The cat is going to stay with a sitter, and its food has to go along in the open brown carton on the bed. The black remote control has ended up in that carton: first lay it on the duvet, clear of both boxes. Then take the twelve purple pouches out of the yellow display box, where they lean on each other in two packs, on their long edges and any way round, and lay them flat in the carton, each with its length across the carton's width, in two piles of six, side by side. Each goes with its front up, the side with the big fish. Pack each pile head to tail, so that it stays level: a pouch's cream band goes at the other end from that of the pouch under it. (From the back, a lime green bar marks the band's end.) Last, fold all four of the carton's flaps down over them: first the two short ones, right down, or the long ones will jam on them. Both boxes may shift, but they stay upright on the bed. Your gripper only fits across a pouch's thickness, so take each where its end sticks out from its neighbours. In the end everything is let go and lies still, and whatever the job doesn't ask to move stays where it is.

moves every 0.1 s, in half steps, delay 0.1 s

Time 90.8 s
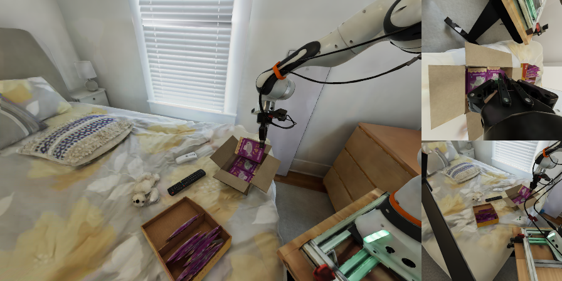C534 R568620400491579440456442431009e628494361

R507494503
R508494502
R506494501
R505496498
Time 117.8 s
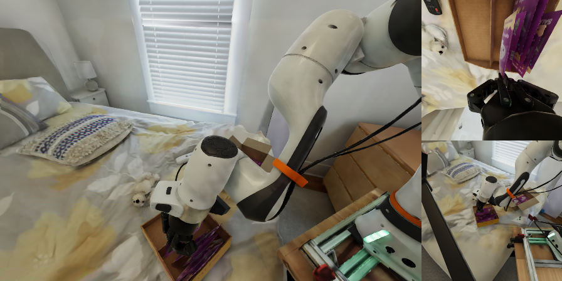C534 R477623292465593488568516428010e587499332

R568370544513518502490
R577418593518538504490
R585452632521554508490
R588476663523568511490
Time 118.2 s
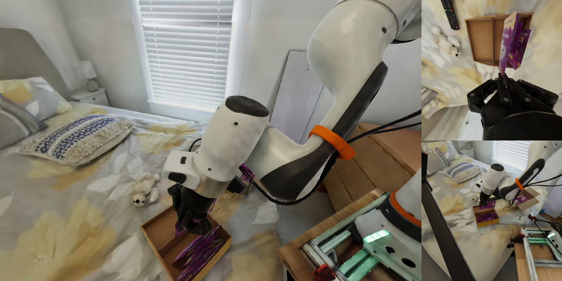C534 R487609302464593499559522422010e601485327

R584482676526572515490
R579482676526574515490
R574478669526574515490
R570478667527574513490
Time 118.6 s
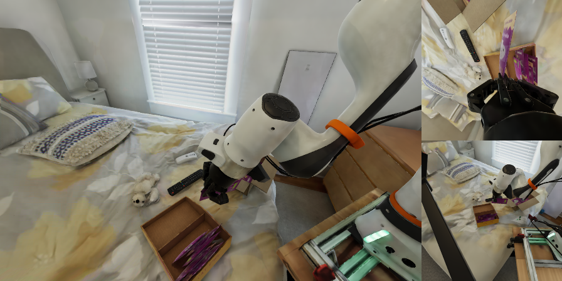C534 R500609326465591522532533411010e609478320

R568480671531574510490
R567482670532574507490
R566484672531574504490
R564486671531572500490
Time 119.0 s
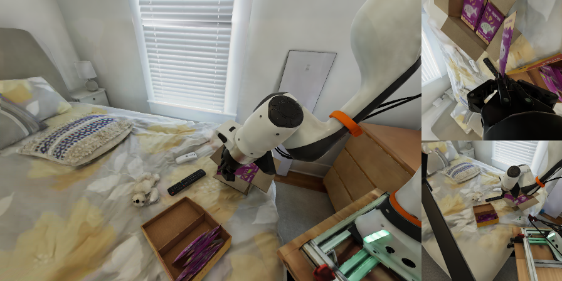C534 R515609353477586546498547412010e614475318

R561490672531572500490
R551500665530568497490
R540516657527564495490
R518552620520548496490
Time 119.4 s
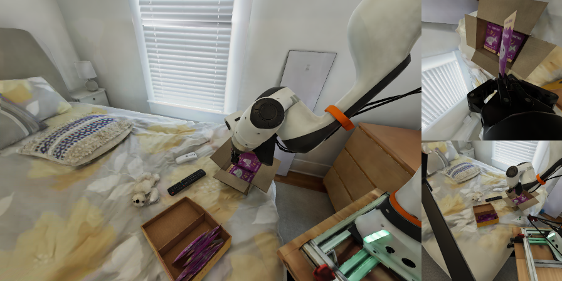C534 R532606381503576565467562429010e613477321

R498586588512536497490
R479590552506520501490
R466580533506510501490
R460552523505504503490
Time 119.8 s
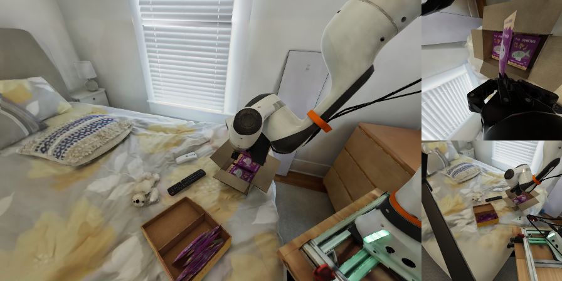C534 R537615389514574566460565436010e607480327

R459526520507502503490
R460510518507502503490
R463502517507500503490
R465502517507500503490
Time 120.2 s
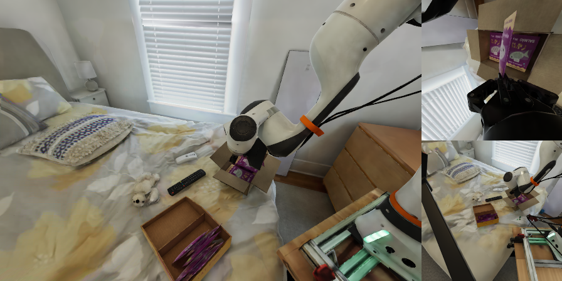C534 R536619390515574565459565436010e604484330

R466504515507500503490
R471506515505500503490
R478508509
R488508507
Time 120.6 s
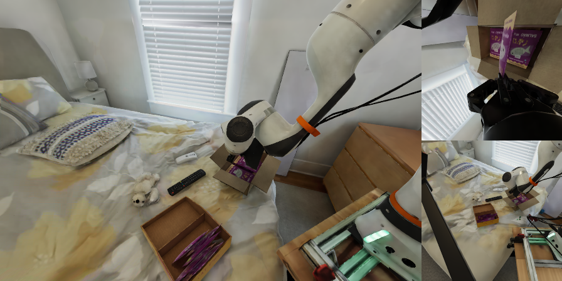C534 R532619391514573567458566438010e602485330

R496504505
hold
R503496499
R504496497
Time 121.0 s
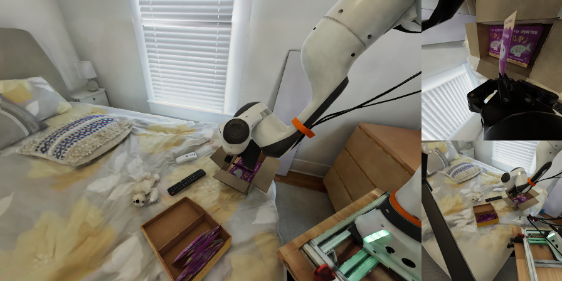C534 R531621392514573567458566438010e600486331

R504496497
R504496497
R504496497
R504496497
R504496497
R504496497
R504496497
R504496497
R504496497
R504498495
R504500495
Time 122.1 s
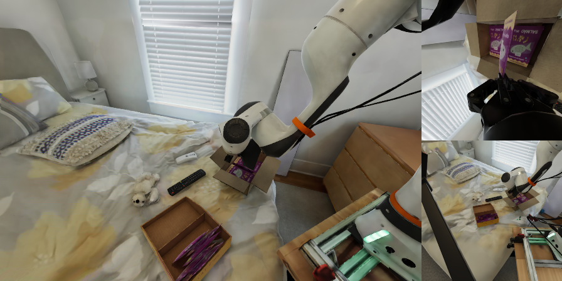C534 R531620392514572568458566438010e601486330

R504500497
hold
hold
hold
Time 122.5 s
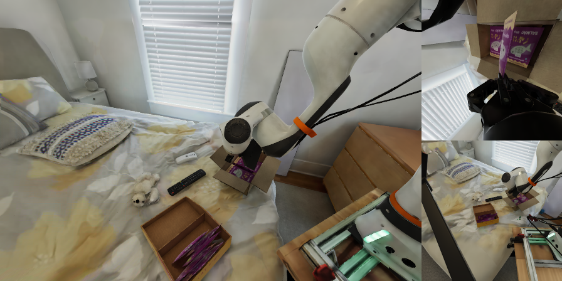C534 R532620392514572568458566438010e601485330

hold
R497506507501498498490
R494512513504498497490
R493522519504496497490
R493534523504496495490
R494562522
R494586522
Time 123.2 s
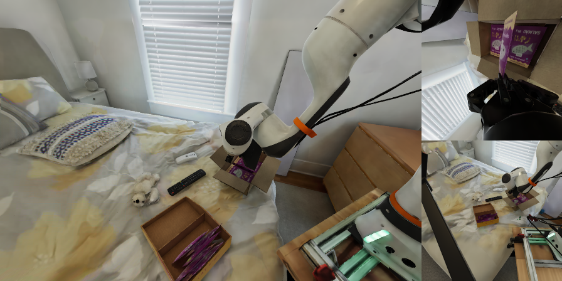C534 R532621393513571569461568438010e600487331

R491600518
R488608516
R487590514
R486572511
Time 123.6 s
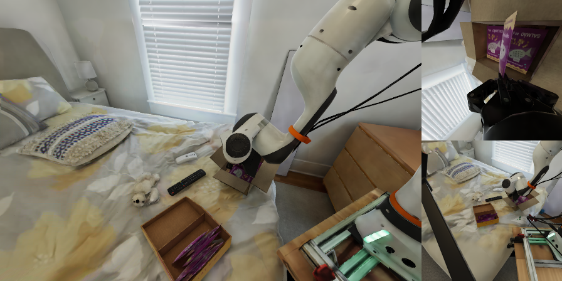C534 R533631393514571569461568438010e596491334

R486548511
R486532511
R486522511
R488518512
